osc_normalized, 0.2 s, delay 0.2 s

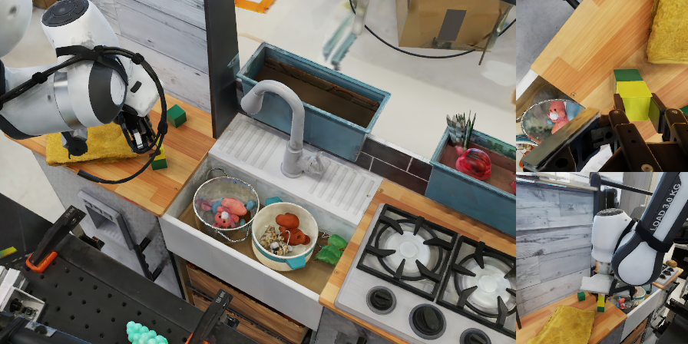R 575 200 61, 15 -13 -98, 68 74 0, 29. Camera 138 -318 949, 46 30 -83, 54 -84 0

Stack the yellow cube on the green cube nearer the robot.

[0.002, 0.002, 0.003, -0.006, -0.004, -0.007, -0.53]
